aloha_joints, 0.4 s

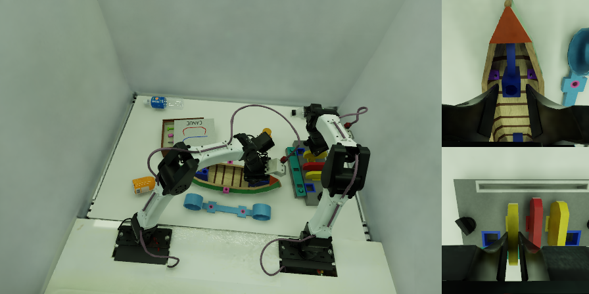R joints 0 112 93 -68 34 83, 382 -373 110, 4 -56 -83, -100 -9 1, 14. L joints -55 125 105 -50 16 38, 258 -105 73, -4 -43 -90, -99 10 0, 43. Camera -195 21 944, 56 2 -83, 7 -100 2
[-0.961, 2.183, 1.828, -0.867, 0.275, 0.669, 0.49, -0.007, 1.956, 1.624, -1.180, 0.596, 1.455, 0.16]

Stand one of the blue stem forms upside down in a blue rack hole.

[-0.960, 2.195, 1.819, -0.849, 0.280, 0.656, 0.49, -0.007, 1.955, 1.618, -1.172, 0.596, 1.455, 0.00]
